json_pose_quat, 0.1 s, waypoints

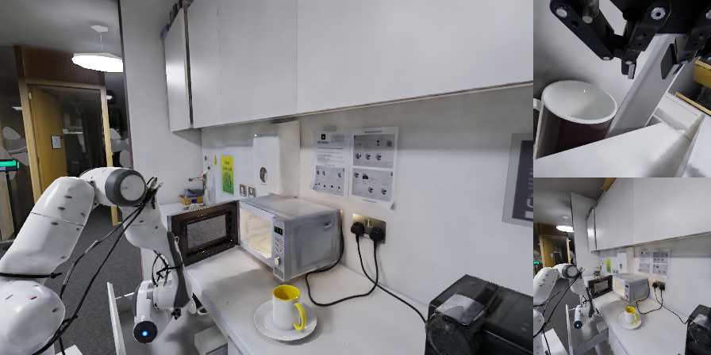R 489 213 -119, 67 68 -30, -32 62 71, 34. Camera -57 -754 548, 77 62 -14, 63 -78 -1
{"arm": {"position": [0.489, 0.213, -0.119], "rotation": [0.404, 0.017, 0.805, 0.434], "gripper": 0.034}}

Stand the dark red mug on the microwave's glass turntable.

{"arm": {"position": [0.527, 0.192, -0.127], "rotation": [0.429, 0.062, 0.797, 0.421], "gripper": 0.035}}
